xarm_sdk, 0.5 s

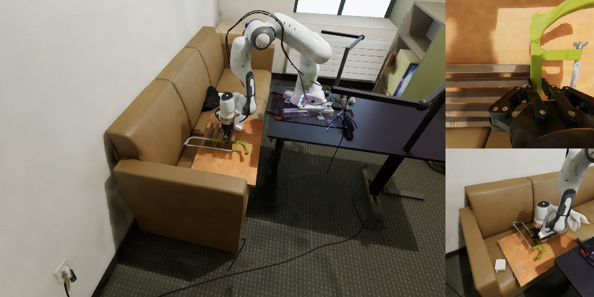R 422 219 121, -2 -1 -100, -2 100 -1, 26. Camera 151 1418 1197, 18 -71 -68, -97 -25 0
arm.set_servo_cartesian([422.0, 219.0, 121.4, -179.4, -1.4, -179.1])
arm.set_gripper_position(249)

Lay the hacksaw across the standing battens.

arm.set_servo_cartesian([431.9, 156.9, 147.7, -179.5, -1.0, -178.5])
arm.set_gripper_position(92)
